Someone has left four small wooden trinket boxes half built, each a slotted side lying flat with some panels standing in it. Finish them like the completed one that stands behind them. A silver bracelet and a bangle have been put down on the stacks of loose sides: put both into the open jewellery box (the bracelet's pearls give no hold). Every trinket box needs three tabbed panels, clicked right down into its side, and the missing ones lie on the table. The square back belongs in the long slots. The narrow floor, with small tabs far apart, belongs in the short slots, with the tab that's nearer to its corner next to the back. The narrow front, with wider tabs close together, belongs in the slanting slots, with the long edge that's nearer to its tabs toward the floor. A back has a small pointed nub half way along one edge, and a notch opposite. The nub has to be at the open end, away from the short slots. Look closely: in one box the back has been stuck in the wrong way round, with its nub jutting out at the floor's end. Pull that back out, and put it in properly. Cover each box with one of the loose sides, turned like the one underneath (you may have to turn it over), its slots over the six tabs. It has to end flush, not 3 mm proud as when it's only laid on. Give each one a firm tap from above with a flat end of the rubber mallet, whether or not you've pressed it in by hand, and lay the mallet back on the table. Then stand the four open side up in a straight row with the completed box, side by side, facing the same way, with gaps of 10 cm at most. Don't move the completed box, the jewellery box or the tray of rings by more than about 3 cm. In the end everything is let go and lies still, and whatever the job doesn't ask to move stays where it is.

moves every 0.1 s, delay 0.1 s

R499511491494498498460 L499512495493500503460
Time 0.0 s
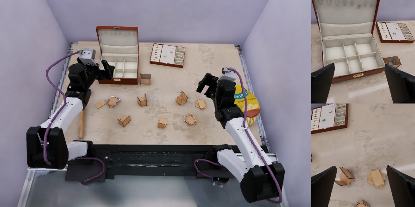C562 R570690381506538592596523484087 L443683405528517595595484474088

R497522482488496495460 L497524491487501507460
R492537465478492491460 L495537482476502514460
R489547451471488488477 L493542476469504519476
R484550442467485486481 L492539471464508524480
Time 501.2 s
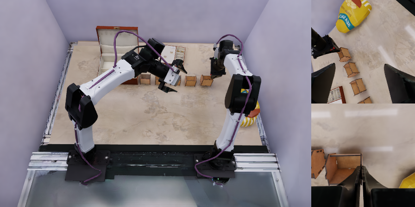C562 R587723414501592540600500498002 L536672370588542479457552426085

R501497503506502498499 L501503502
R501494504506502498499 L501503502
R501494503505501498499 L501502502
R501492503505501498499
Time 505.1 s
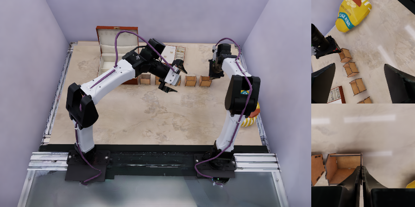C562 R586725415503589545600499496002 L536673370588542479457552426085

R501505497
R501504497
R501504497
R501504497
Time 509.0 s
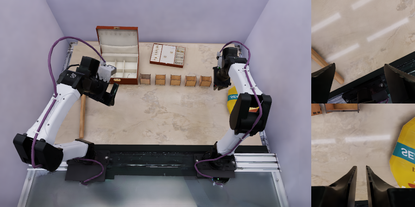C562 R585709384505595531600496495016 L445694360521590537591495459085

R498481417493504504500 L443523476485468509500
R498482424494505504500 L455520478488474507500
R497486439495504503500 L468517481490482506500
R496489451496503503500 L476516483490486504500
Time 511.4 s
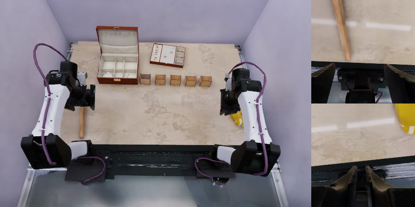C562 R584701347504597523599499489016 L421702352497597524600502505085

hold
hold
hold
hold
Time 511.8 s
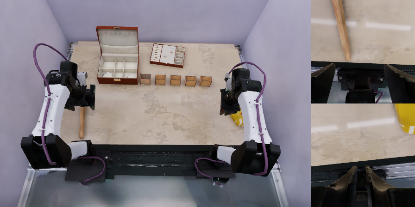C562 R584701347504597523599499489016 L421702352497597524600502505085

hold
hold
hold
hold
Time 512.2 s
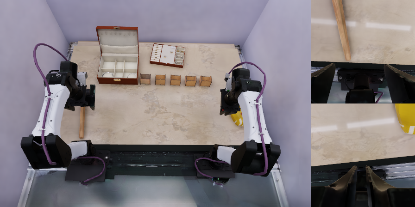C562 R584701347504597523599499489016 L421702352497597524600502505085

done
